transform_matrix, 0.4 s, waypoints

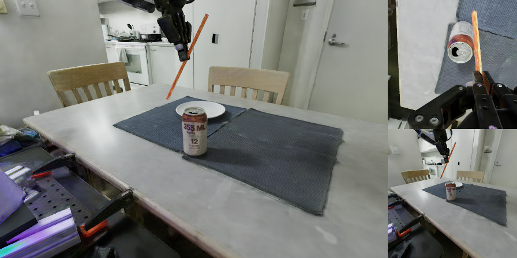R 446 -83 250, -5 -32 -95, 97 22 -13, 7. Camera 34 -427 306, 72 55 -44, 60 -80 -1
matrix: -0.250 0.967 -0.050 0.446 0.920 0.221 -0.323 -0.083 -0.301 -0.127 -0.945 0.250; gripper: 0.007

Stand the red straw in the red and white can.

matrix: -0.084 0.996 -0.007 0.416 0.802 0.063 -0.594 -0.108 -0.592 -0.055 -0.804 0.276; gripper: 0.000
